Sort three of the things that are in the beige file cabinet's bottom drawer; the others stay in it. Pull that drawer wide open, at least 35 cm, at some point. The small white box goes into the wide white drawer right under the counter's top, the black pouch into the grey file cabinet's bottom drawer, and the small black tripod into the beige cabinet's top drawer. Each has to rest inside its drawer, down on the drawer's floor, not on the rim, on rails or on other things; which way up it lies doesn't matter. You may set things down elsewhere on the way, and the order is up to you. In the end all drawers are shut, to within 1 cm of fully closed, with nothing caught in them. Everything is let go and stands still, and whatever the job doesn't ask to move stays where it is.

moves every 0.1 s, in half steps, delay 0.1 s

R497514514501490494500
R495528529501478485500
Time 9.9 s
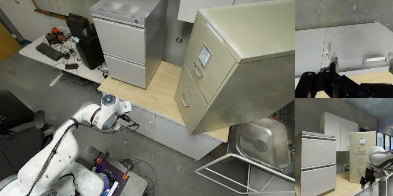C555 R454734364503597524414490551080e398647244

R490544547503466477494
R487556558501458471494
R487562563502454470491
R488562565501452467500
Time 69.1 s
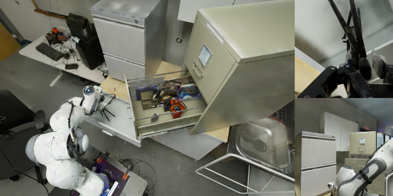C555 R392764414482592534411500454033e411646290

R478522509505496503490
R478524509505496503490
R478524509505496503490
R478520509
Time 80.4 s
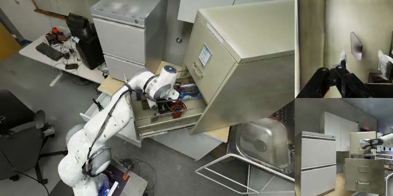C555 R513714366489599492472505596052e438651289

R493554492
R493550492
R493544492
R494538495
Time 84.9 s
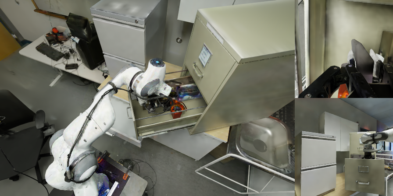C555 R504700365497600497469502595027e427646283

R506500505
R507496504
R504494500
R503496499
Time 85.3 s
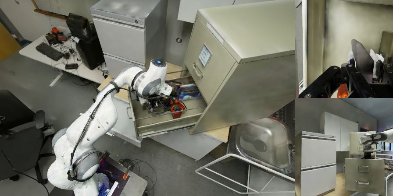C555 R505701366496600496469502595027e429647284

hold
hold
hold
R485456499503498495490
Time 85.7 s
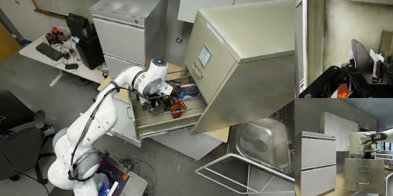C555 R505700366496600496469502595027e429647284

R470410503504494491490
R454370504507492486490
R444346501509490482490
R436342498510490480490
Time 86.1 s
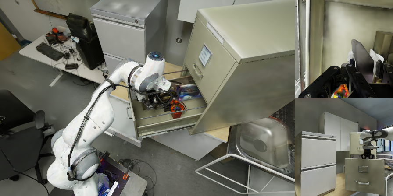C555 R501689367499600499467501594027e427646284

R432346498509490482490
R428356498509490482490
R424362500508490484490
R421392501507492486490
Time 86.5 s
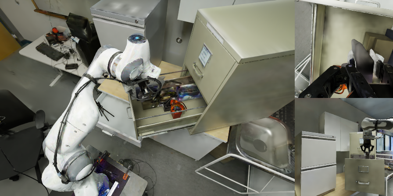C555 R490666367507600504462499592027e422645282

R420418501505494489490
R419440502504496493490
R441464502
R436484504500500496490
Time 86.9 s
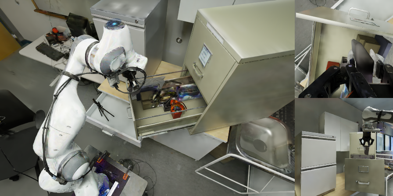C555 R478652367511599507457498590027e418644281

R427500504499500497490
R413510504499498497490
R424514500
R424534500496500498490
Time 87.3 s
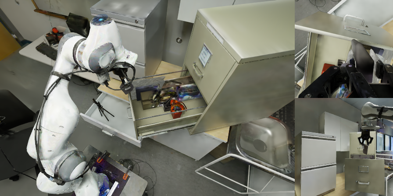C555 R469650368512599507454499589027e415644280

R425550503496500500490
R420566508
R437558509
R449568513500502500490
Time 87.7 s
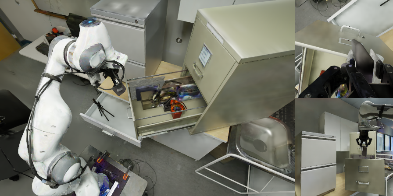C555 R458655369511599503452503588027e410643277

R458580513500502500490
R460594518500500500490
R468580515
R471584514500502500490
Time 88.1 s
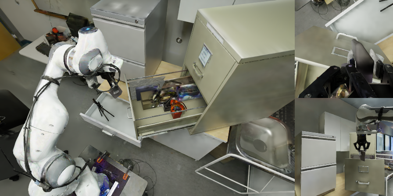C555 R452665371511599500450505587027e406643274

R471586514500502500490
R470596516500502500490
R475582514
R476584513502502501490
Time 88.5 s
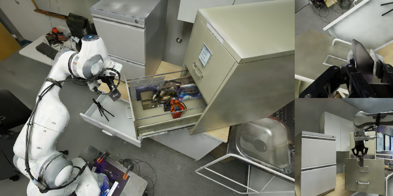C555 R449676374510599497449508586027e404643273

R474588512
R473596514502502501490
R476580508
R476584508503502499490
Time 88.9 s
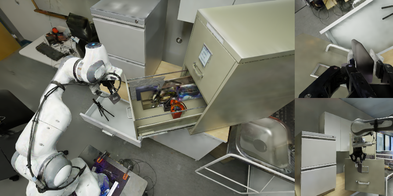C555 R446688376509599495447509585027e403643272

R476586508503502499490
R475596510503502499490
R479580507
R477584506503502499490
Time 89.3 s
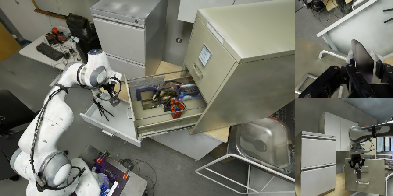C555 R443699378508599492446511583027e402643272

R478588509502502501490
R475598510
R479582510
R479586512504502502490
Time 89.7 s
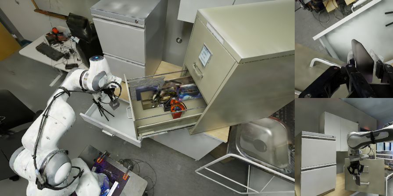C555 R441711379508599491445512583027e402643273

R479590512504502502490
R476600513501502503490
R479586512
R479588510
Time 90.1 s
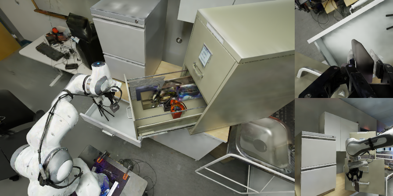C555 R439722380507599489444513582027e403644274

R481592511504502502490
R479600510502502501490
R483584507
R484586505502502501490
